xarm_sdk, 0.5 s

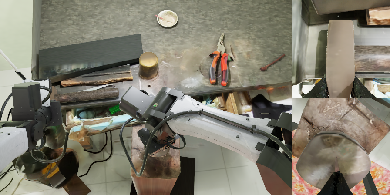R 244 -20 42, 1 1 -100, 39 -92 -1, 3. L 392 286 19, 59 0 -81, 0 -100 0, 26. Camera 25 30 836, 41 -3 -91, -11 -99 -1
right.set_servo_cartesian([243.8, -20.2, 41.9, -179.6, -0.5, 23.0])
right.set_gripper_position(24)
left.set_servo_cartesian([392.5, 286.2, 18.7, 179.9, -35.8, 0.0])
left.set_gripper_position(235)

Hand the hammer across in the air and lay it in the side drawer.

right.set_servo_cartesian([243.1, -21.8, 65.9, -180.4, -0.1, 23.0])
right.set_gripper_position(0)
left.set_servo_cartesian([370.7, 286.3, 55.7, 179.3, -35.5, 0.3])
left.set_gripper_position(0)
